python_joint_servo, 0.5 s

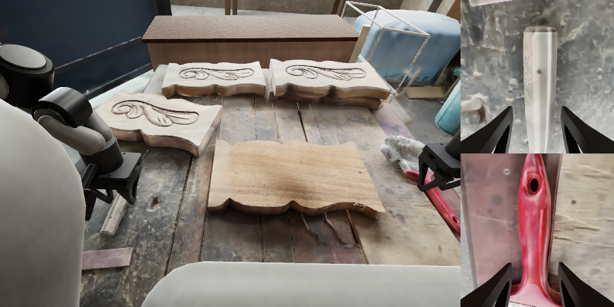R joints -47 90 -43 -112 -64 -78 -28, 350 -366 21, -6 0 -100, -8 100 1, 42. L joints -61 88 -63 -121 -35 -67 -58, 304 272 23, -13 0 -99, 4 100 0, 43. Torso joints 479. Base. Camera 63 57 407, 69 1 -72, 2 -100 1
right.servo_j([-0.813, 1.569, -0.754, -1.951, -1.109, -1.355, -0.494])
right.gripper.move(0.042)
left.servo_j([-1.057, 1.542, -1.099, -2.110, -0.609, -1.167, -1.011])
left.gripper.move(0.043)
torso.move(0.479)
base.move(0.000, 0.000, 0.000)

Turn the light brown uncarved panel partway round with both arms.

right.servo_j([-0.871, 1.571, -0.754, -1.936, -1.022, -1.419, -0.542])
right.gripper.move(0.043)
left.servo_j([-1.221, 1.576, -1.153, -2.111, -0.243, -1.047, -1.274])
left.gripper.move(0.044)
base.move(0.000, 0.000, 0.001)
